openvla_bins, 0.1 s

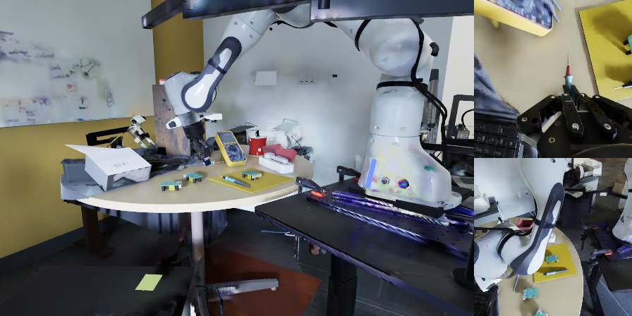R -118 15 1154, 30 87 40, 50 21 -84, 11. Camera 304, -1 -98 -21

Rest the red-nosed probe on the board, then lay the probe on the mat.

136 124 121 125 134 140 0
